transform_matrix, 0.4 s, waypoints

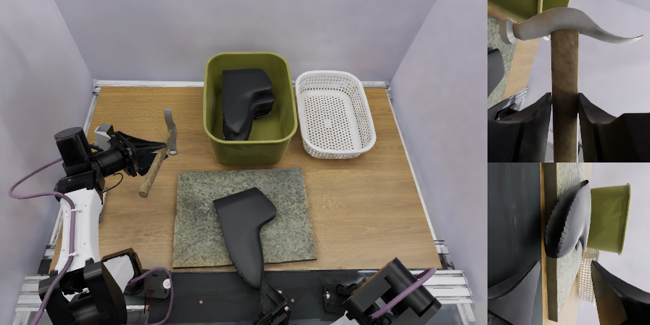R -6 -40 57, 72 66 -22, 24 7 97, 56. L 269 240 259, 70 -67 -25, 33 0 94, 28. Camera -169 18 940, 52 2 -85, 7 -100 2
right matrix: -0.656 0.235 0.717 -0.006 0.747 0.065 0.662 -0.040 0.109 0.970 -0.218 0.057; gripper: 0.056
left matrix: 0.634 0.333 0.698 0.269 0.740 0.001 -0.673 0.240 -0.225 0.943 -0.246 0.259; gripper: 0.028

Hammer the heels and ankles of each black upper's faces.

right matrix: -0.738 0.129 0.663 -0.007 0.675 0.172 0.718 -0.036 -0.021 0.977 -0.214 0.055
left gripper: 0.000
